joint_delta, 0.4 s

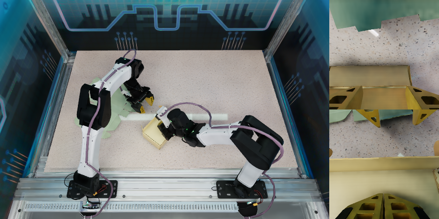R joints 51 98 42 16 2 1, 273 27 53, 50 59 -64, 76 -65 0, 0. L joints -19 130 109 -78 29 -68, 353 94 68, -30 -40 -87, 78 -62 2, 45. Camera -167 7 946, 50 0 -86, 0 -100 0

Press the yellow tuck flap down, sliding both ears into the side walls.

R496500507479493497500 L533342254556488541507
